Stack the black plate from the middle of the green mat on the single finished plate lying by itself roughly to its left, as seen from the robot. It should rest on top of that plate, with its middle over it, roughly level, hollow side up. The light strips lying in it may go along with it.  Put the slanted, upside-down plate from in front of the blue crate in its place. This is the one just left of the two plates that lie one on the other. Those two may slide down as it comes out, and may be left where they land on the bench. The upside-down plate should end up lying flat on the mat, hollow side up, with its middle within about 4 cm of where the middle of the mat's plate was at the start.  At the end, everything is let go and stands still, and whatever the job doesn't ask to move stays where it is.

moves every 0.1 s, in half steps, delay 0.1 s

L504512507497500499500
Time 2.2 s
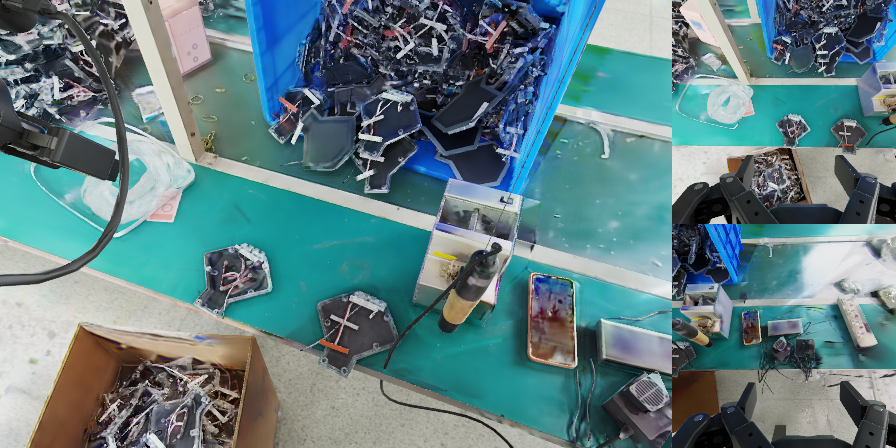C553 R607588269517587546594499465088 L435586336515587547594502466087

L519544525491502497500
L543592549482504495500
L576644566473506496500
L611692563468508498500
L646730543463510502500
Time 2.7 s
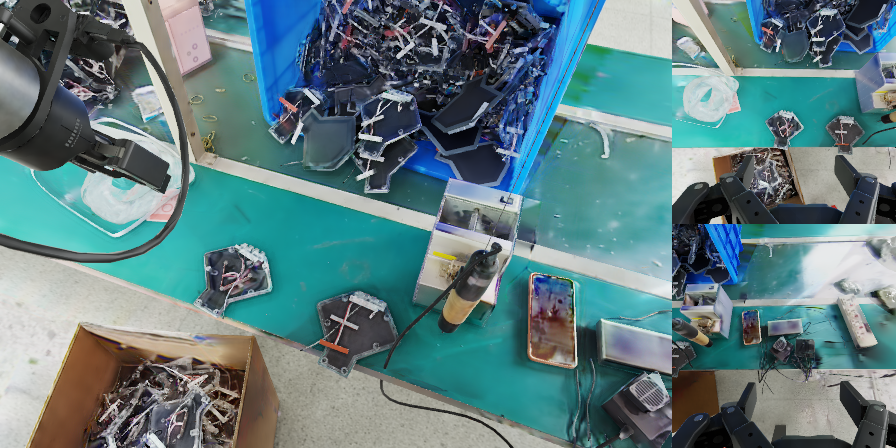C553 R607588269517587546594499465088 L447609346518593533593495463087

L670756506461510509500
L615668492475506508500
L616672462478506511500
L619684434480506515500
L607666436482506514500
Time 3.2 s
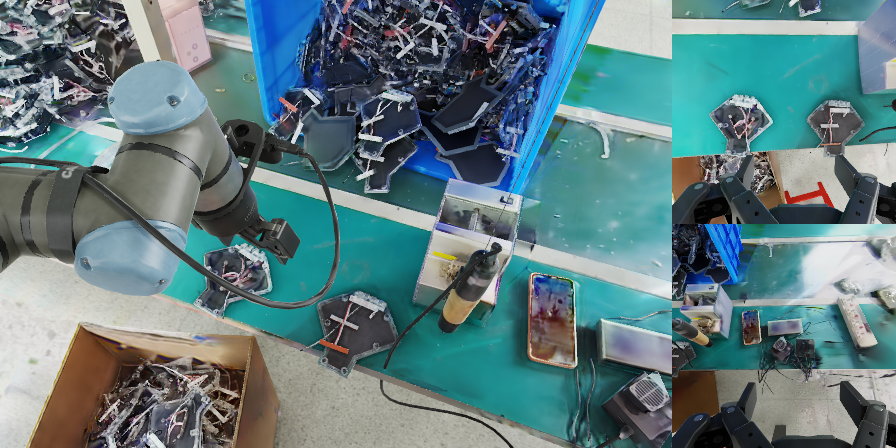C553 R607588269517587546594499465088 L478656342513599510591492459087

L585644424486506515500
L571634416489506516500
L580658392487508519500
L544596429494506513500
L517542467497502505500
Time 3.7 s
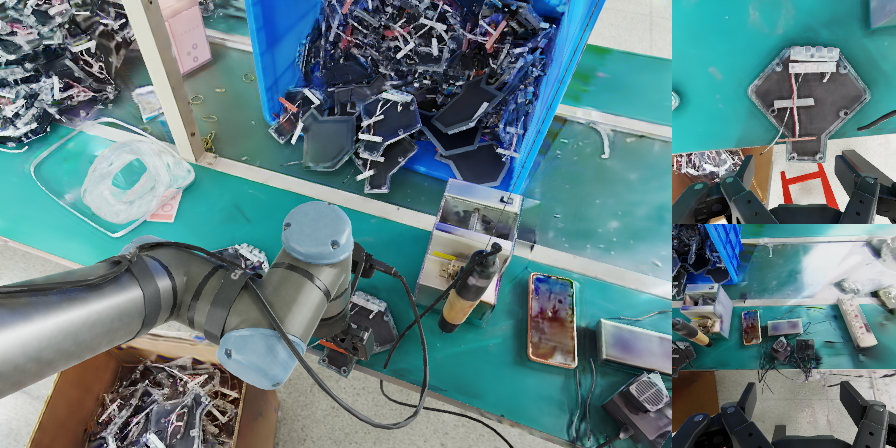C553 R607588269517587546594499465088 L495687323501600500589500455087

L504510492
hold
hold
hold
L504506499500504500486
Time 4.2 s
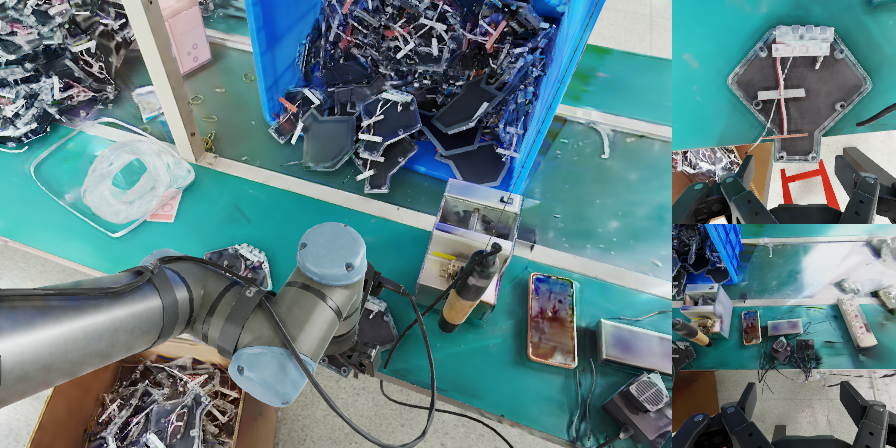C553 R607588269517587546594499465088 L495688322500600500590500455087

L506512498500506500486
L506516498500506500486
L502516499
L500514500
L500512500
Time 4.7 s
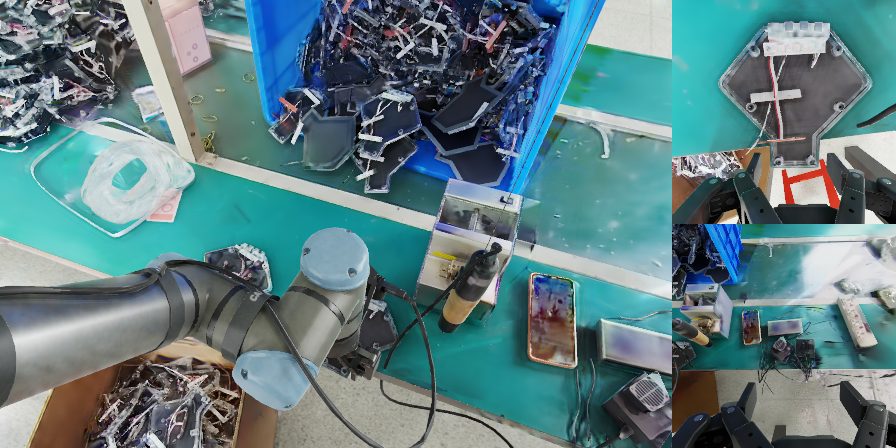C553 R607588269517587546594499465088 L496691322500600500588500453073

L500508500500500500495
L500506500500500500495
L500504500500500500462
L500502500500500500466
L500500500500500500468
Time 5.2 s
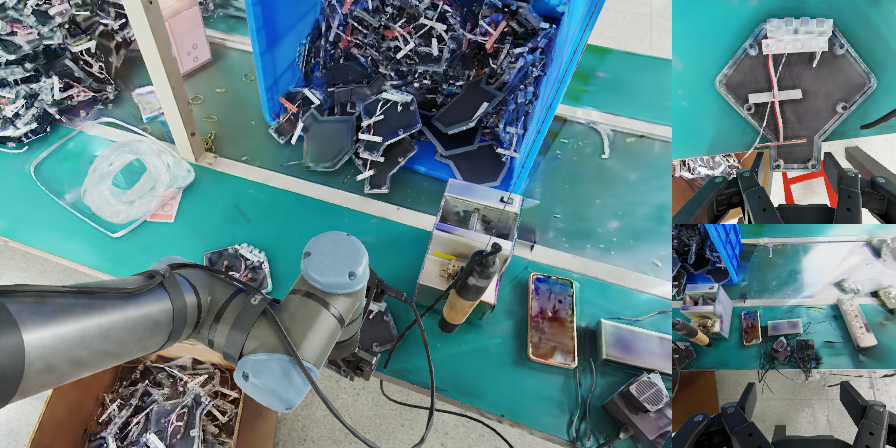C553 R607588269517587546594499465088 L496692322500600500588500453055

L500500500500500500479
L500500500500500500479
L500500500500500500479
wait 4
L496486501
L492472502
L458450520
L428438538500502500490
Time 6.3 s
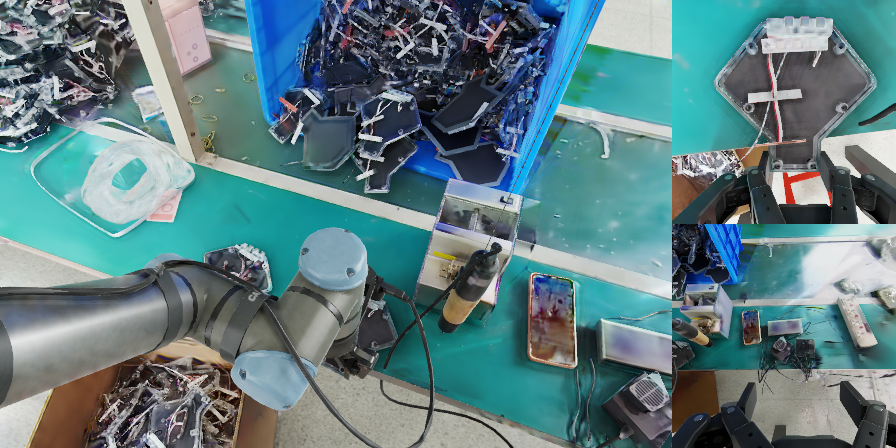C553 R607588269517587546594499465088 L495689322500600500588500453055

L405430550
L404430548500504500490
L404430548
L404430548502504499490
L404430548
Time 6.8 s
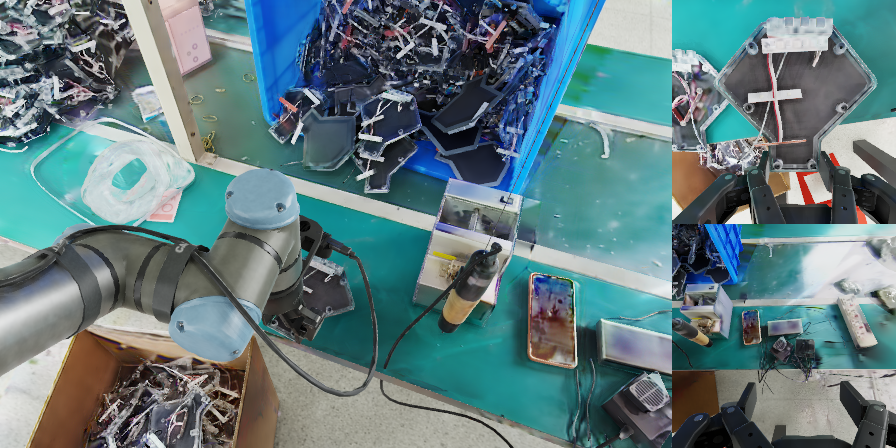C553 R607588269517587546594499465088 L475674332500600499587500451055

L404430548502504499490
L439454532
L473480515
hold
hold
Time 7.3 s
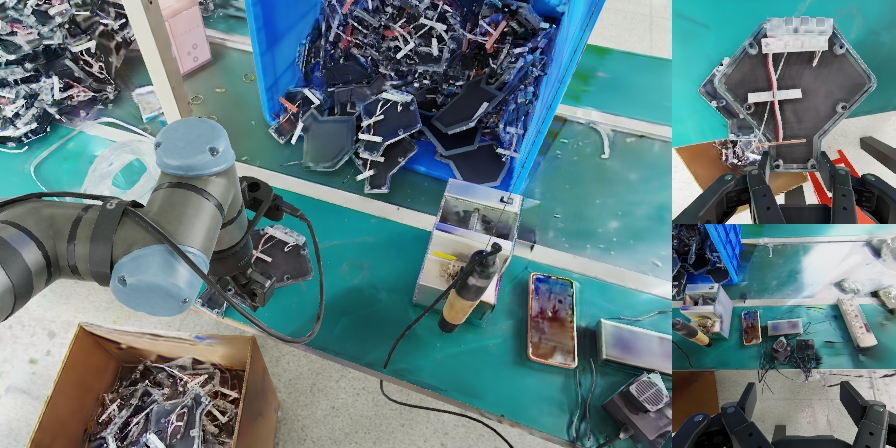C553 R607588269517587546594499465088 L461664339500600500586500449055

L491506505
L482512510
L475520512
L475520512
L477522512500498500490
L482516510
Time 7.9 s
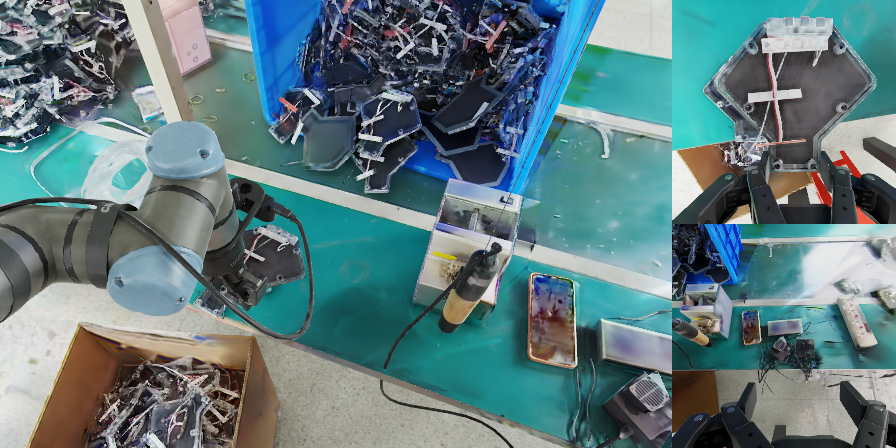C553 R607588269517587546594499465088 L457668341501600500586500449055

L482516510
L480516511
L477520512
L477522512
L475522512498498501490
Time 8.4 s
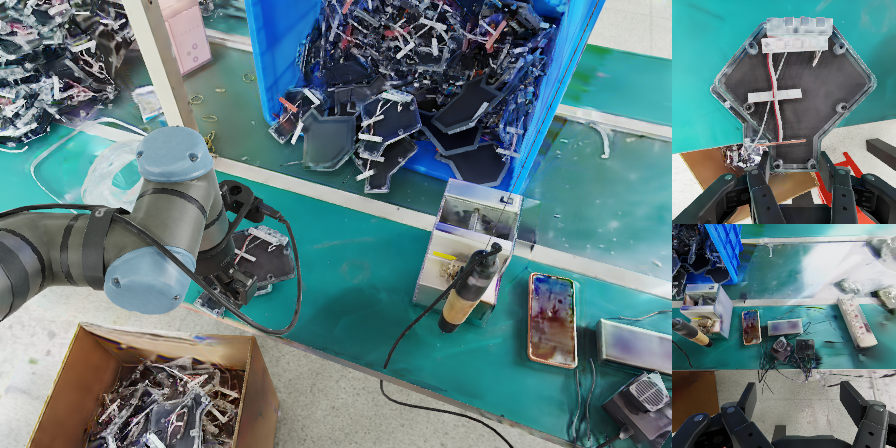C553 R607588269517587546594499465088 L452672344501600500587500450055

L482516508
L482514508
L480516511
L475522512
L477522512
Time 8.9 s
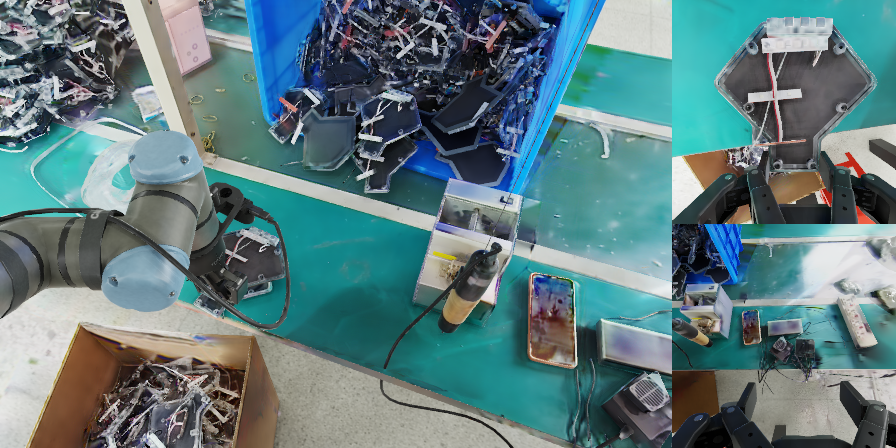C553 R607588269517587546594499465088 L448676346500600499587499451055

L477522512501498502490
L484516507
L485520507
L487524506
L485532507
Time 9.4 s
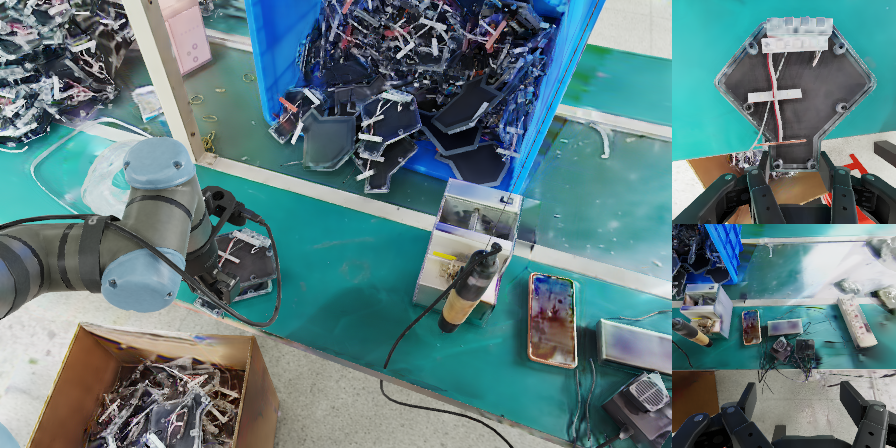C553 R607588269517587546594499465088 L444681348500600500587500451055

L485530507
L485530507
L489520504
L494518502
L498518501
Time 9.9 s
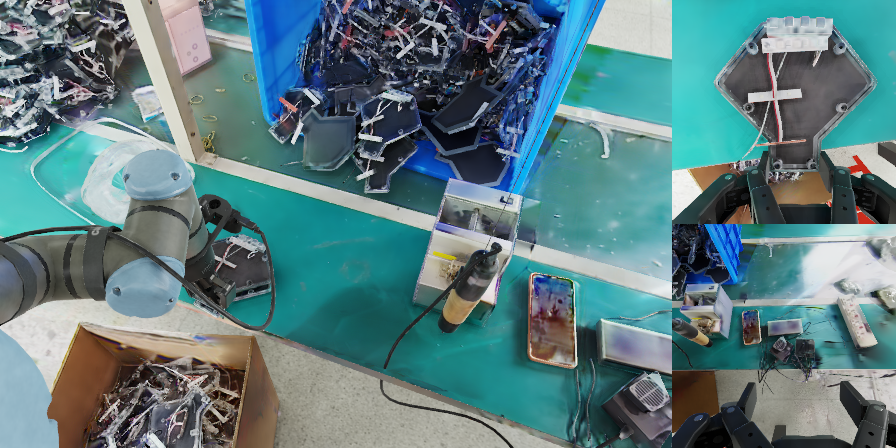C553 R607588269517587546594499465088 L442686349500600500587500451055

L498520501
L500516500
L498510501
L498506501
L499502498500500500515
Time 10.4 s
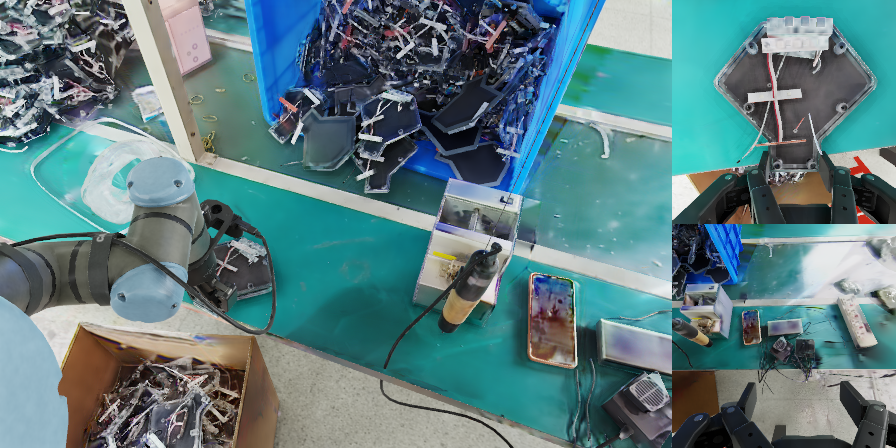C553 R607588269517587546594499465088 L442689349500600500587500451055

L499502498500500500515
L499502498500500500515
L498500501500500500508
hold
hold
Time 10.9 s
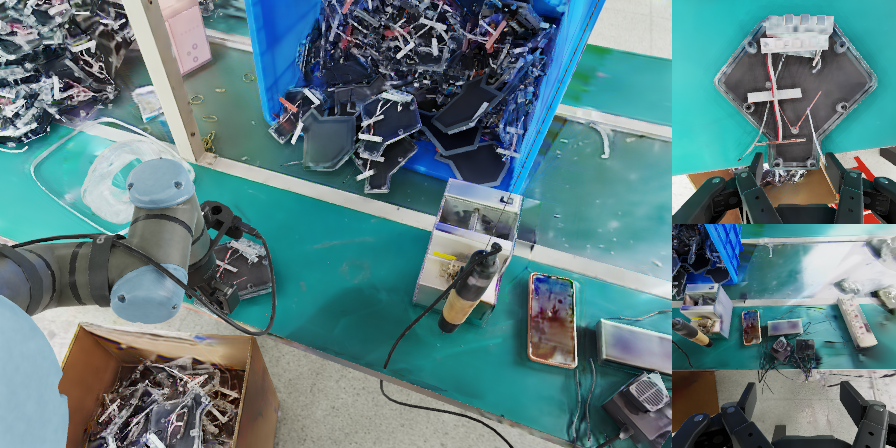C553 R607588269517587546594499465088 L442689349500600500587500451070

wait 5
L500468500500500500508
L500436500500500500508
L512418538504490492508
L522426573505480488500
L530434600507472483500
L530436598506472485500
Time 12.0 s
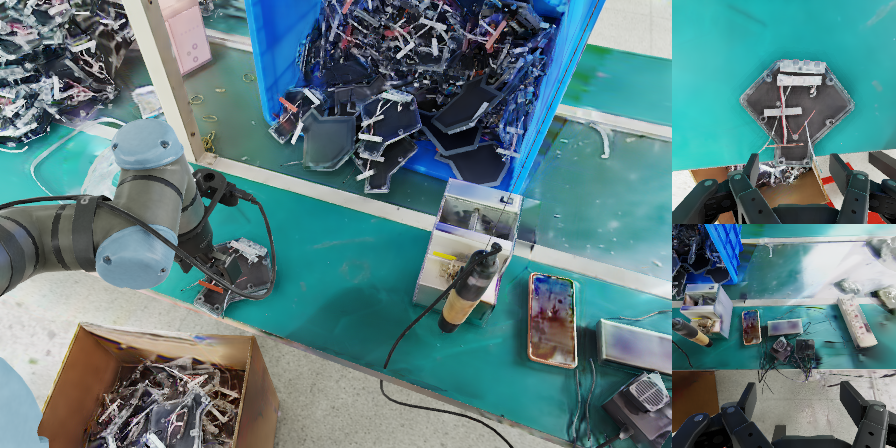C553 R607588269517587546594499465088 L444676357504600502591497458078

L532436597506472485500
L532436597506472485500
L533436596505474484500
L532436597505474484500
L532436597505472484500
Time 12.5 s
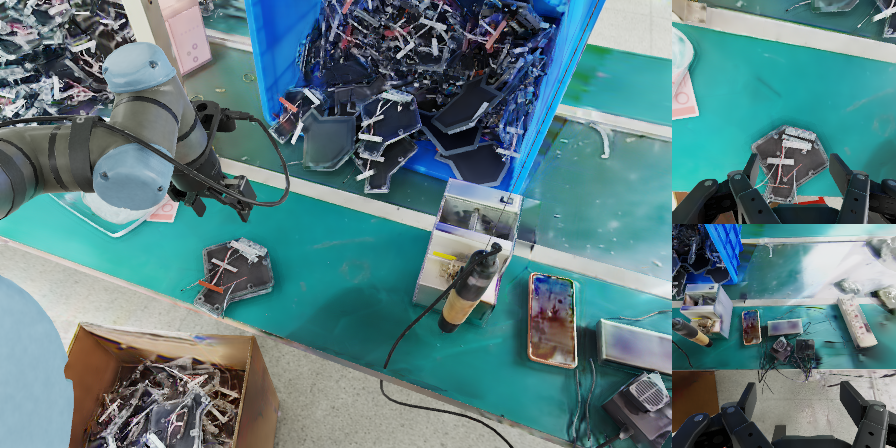C553 R607588269517587546594499465088 L451660381517598509597485480078

L532436597505472484500
L533436596505472484500
L533436596506474485500
L533436596506472485500
L532436597506472485500
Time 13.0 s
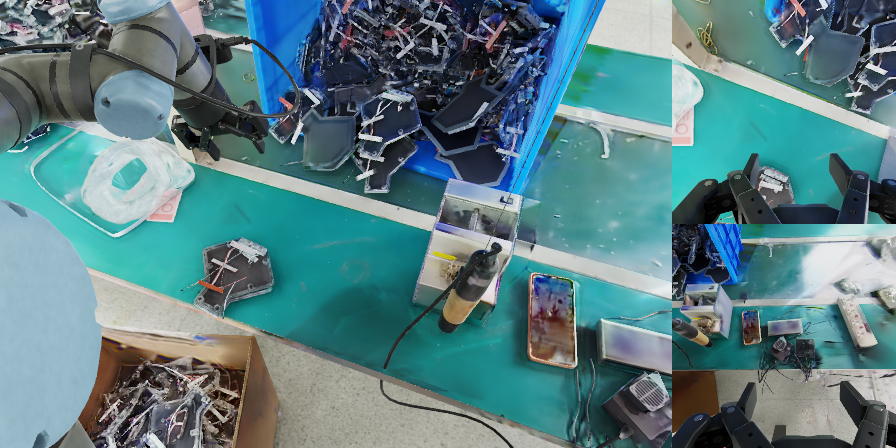C553 R607588269517587546594499465088 L458645404525595518597474501078

L520460563503482489500
L511484526503494495500
hold
hold
hold
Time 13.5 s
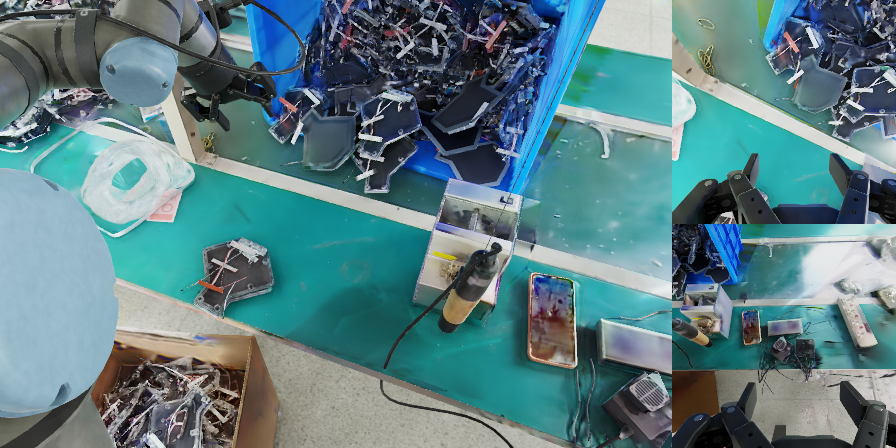C553 R607588269517587546594499465088 L461640412528593522595470508078

hold
L504506511500496500500
L513524546503488497500
L528552592506476492500
L542580629508466487500
L554602646509458482500
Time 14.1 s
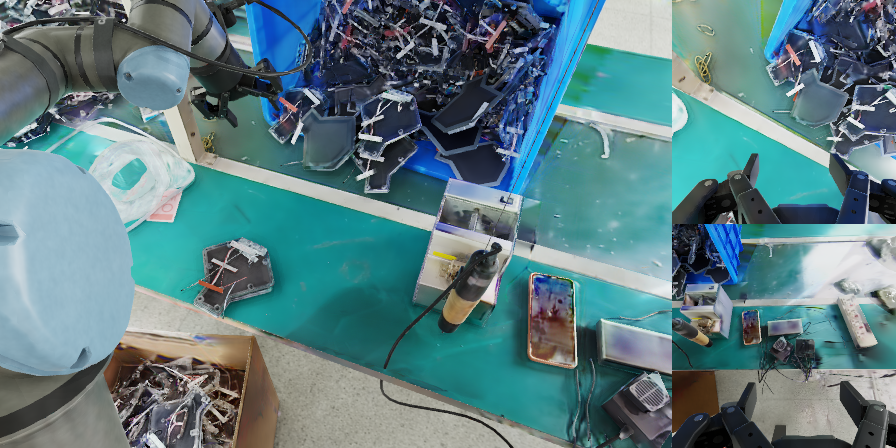C553 R607588269517587546594499465088 L464646422529592527593466516078

L562620646510456478500
L566624632509458476500
L563618610507462477500
L554598581506470481500
L535566550505480488500
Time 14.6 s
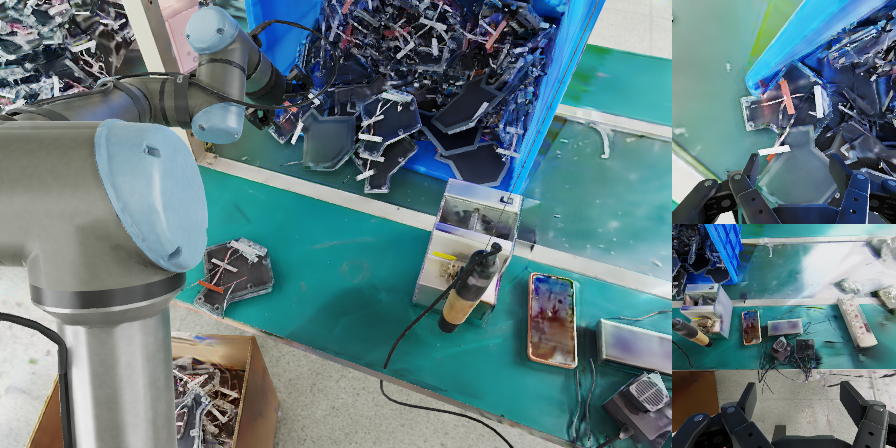C553 R607588269517587546594499465088 L478673453532584544575449542078

L518532522503492495500
L506510504
L502504499
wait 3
L506512504498500501495
L510522511498500501495
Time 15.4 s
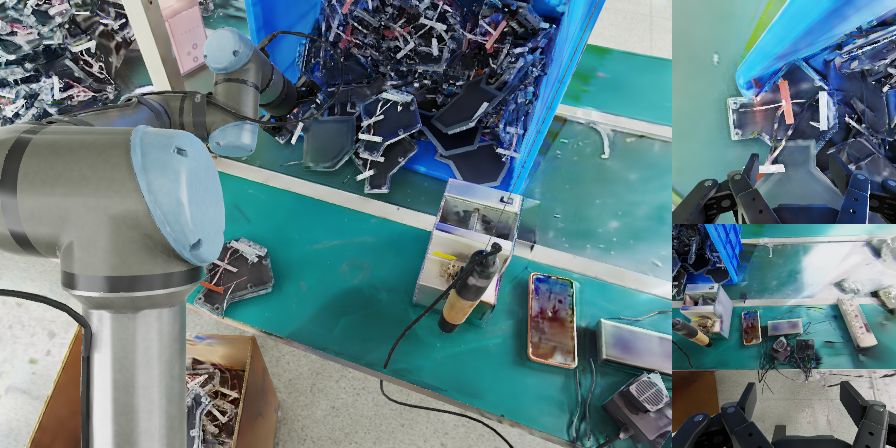C553 R607588269517587546594499465088 L480677456532583546572447544078

L511528515499498503495
L506518511
L505516509
L506516511
L508518510
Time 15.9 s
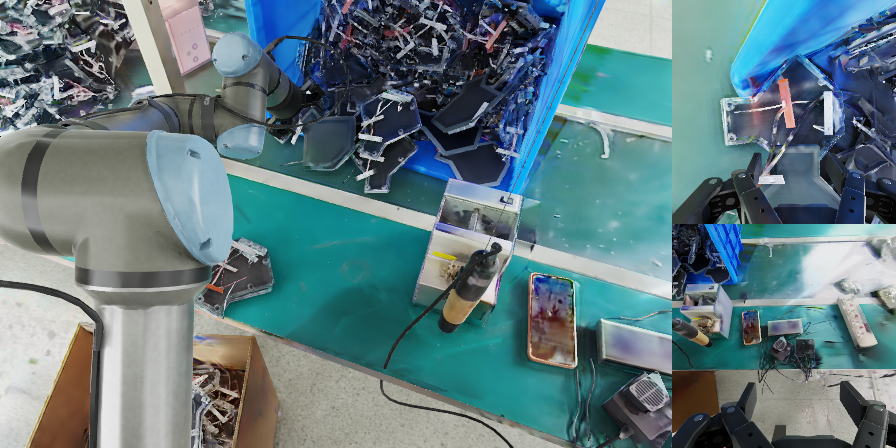C553 R607588269517587546594499465088 L482682459531583546572448545073

L504512507
L503508503500500500495
L501504504500500500495
L501502502500500500462
L500500500500500500466
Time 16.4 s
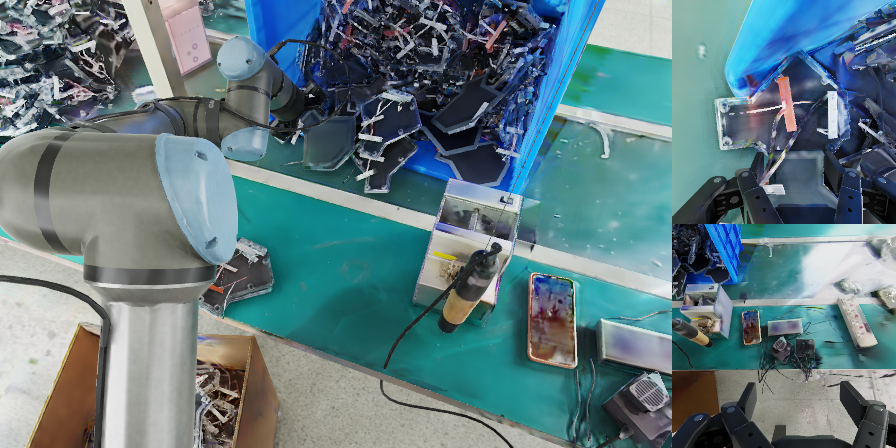C553 R607588269517587546594499465088 L483683460531583546572448545068

L500502500500500500467
L500502500500500500478
L500502500500500500478
L500502500500500500478
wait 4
L487490506505496503490
L475478512510492505490
L470468510508492506490
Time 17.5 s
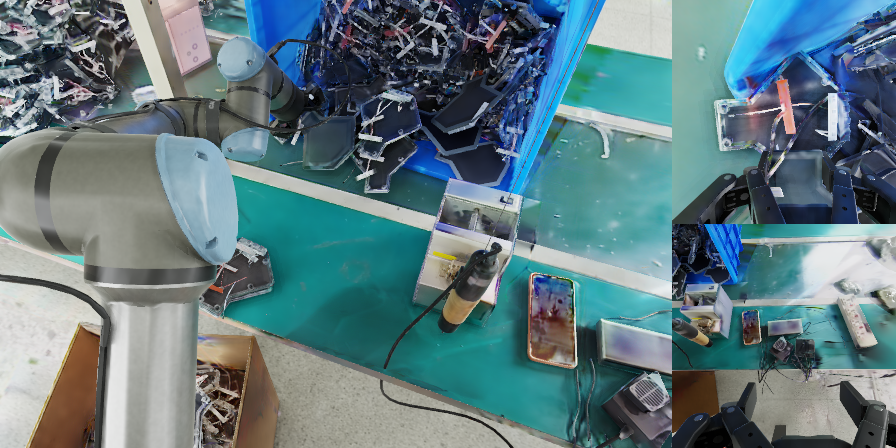C553 R607588269517587546594499465088 L482683460530583548572448545056

L474460504505496503490
L477446487
L474434473
L482448476
L491472490
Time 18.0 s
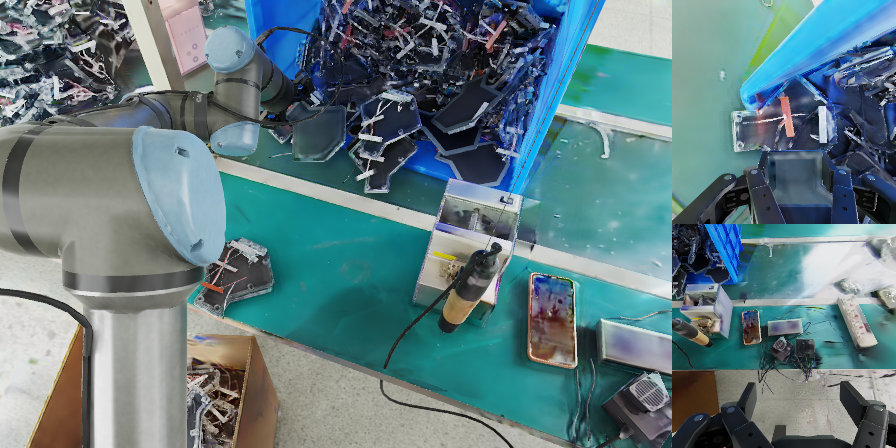C553 R607588269517587546594499465088 L476673457527582551572448545056

L498492501
L498494501
L499494503
L499494503
L499494503
L498496501
hold
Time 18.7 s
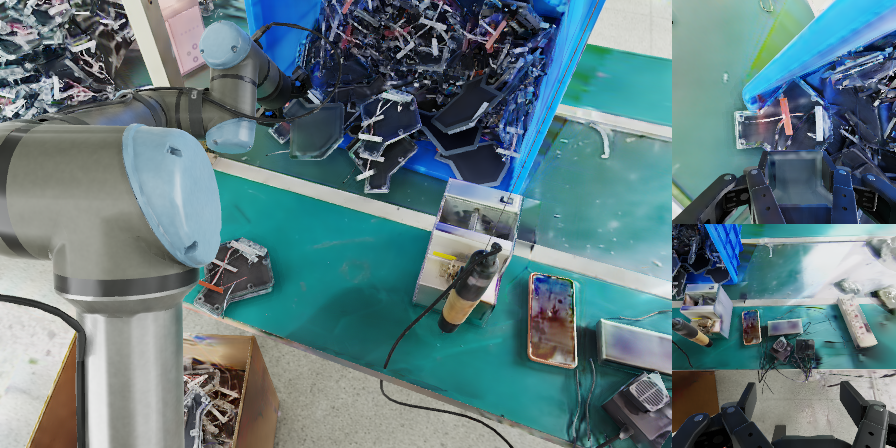C553 R607588269517587546594499465088 L476672458527582551572448545056

hold
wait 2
L507482475515502506490
L513464449531504511490
L521442417543506515490
L527434407542506514490
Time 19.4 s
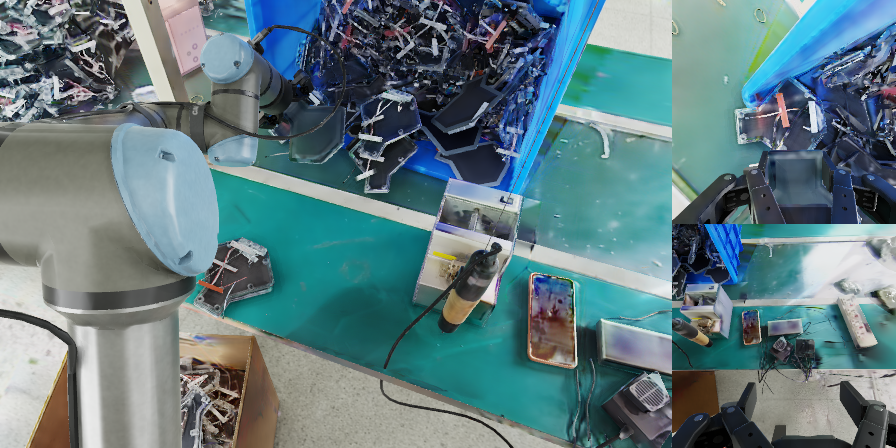C553 R607588269517587546594499465088 L477667450524574563576445536056

L528430398540506514490
L526430399540506514490
L526430399543506515490
L526430399543506515490
L528430398543504515490
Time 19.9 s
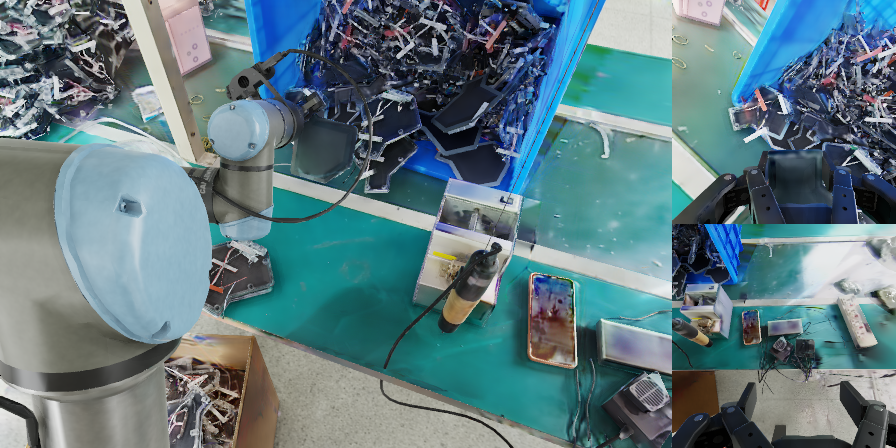C553 R607588269517587546594499465088 L483651427520552583583446514056

L526430399541504516490
L527430396541504516490
L525430397541506516490
L527430396542506514490
L527430396542506514490
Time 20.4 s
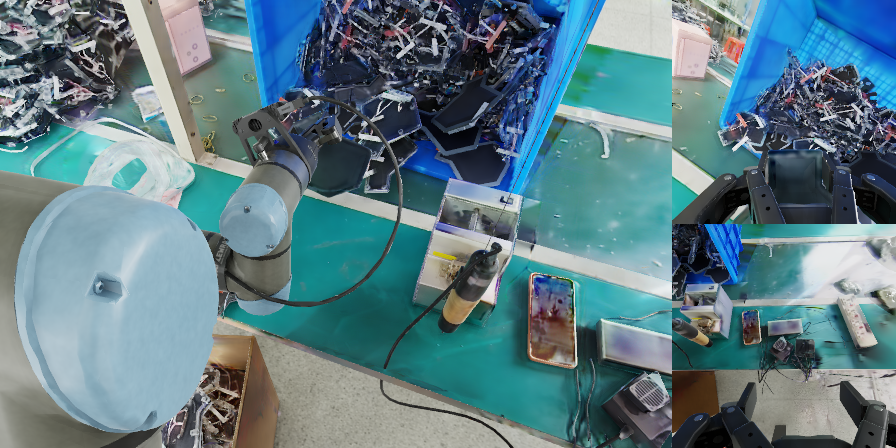C553 R607588269517587546594499465088 L489634404519525595590456494056

L527430396542506514490
L527430396541506516490
L521442415543506515490
L518454433543504515490
L512488458528502510490
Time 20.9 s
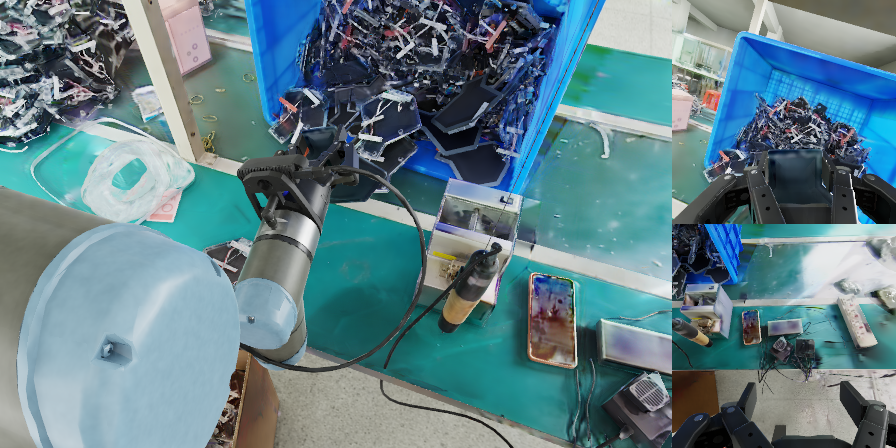C553 R607588269517587546594499465088 L494619384522494597593472477056

L511512469515502506490
L509526476507502502490
L509526476508502504490
L511526475508500504490
L509526476506500504490
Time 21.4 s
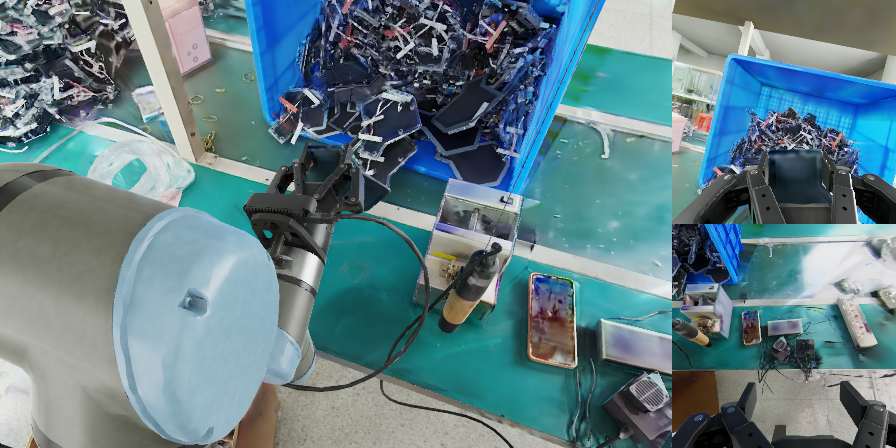C553 R607588269517587546594499465088 L496622377523485596594477474056

L510524478505500503490
L508524480505502503490
L508526480507502502490
L508528480508502504490
L508528479507502502490
